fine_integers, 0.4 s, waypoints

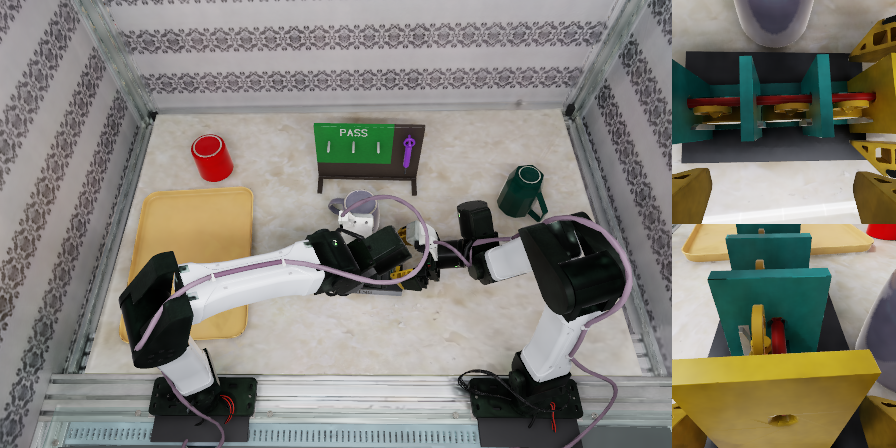R 271 -75 60, 10 94 -34, 99 -10 1, 75. L 216 8 137, 51 -10 -86, -9 -99 6, 72. Camera -185 17 963, 51 3 -86, 1 -100 -3
27058,-7468,6020,-15437,-14051,-10953,7499,21643,755,13666,29491,-1053,8120,7240

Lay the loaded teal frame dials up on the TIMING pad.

26313,-9616,7127,-15300,-14041,-11015,7546,22106,292,13925,29208,-768,8450,7279
